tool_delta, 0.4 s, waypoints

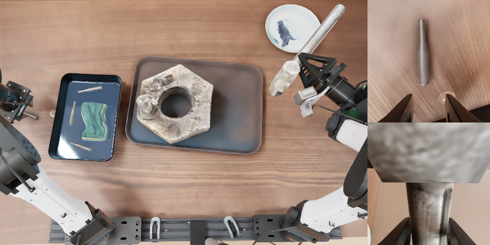R 299 695 381, -71 -1 70, 0 -100 -1, 31. L -454 852 302, 1 100 6, 39 -6 92, 29. Camera 913, 0 95 30, 100 -1 0

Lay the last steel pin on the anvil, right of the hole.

R500500500500500500469 L506493548508492499501
